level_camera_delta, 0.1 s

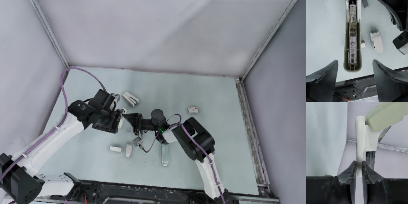R -121 839 446, -99 11 8, -12 -98 -13, 9. L -172 759 348, 17 92 36, 96 -8 -26, 55. Camera 938, 2 84 54, 100 -2 0

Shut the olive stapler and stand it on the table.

R500500500500500500491 L500500499499501498501
